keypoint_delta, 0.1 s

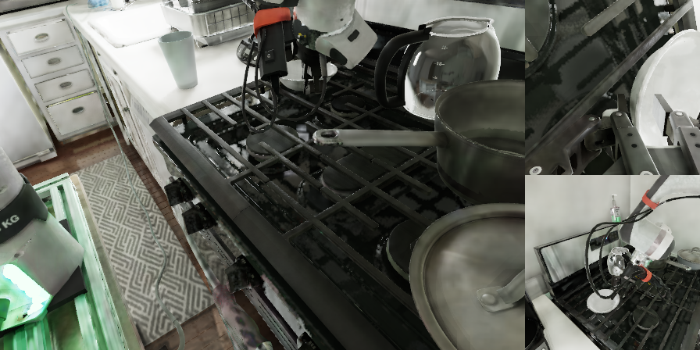R 58 299 688, -8 79 61, -1 -61 79, 30. Camera 360, -7 61 79, 99 12 0

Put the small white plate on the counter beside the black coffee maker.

R500502500501497503501503496
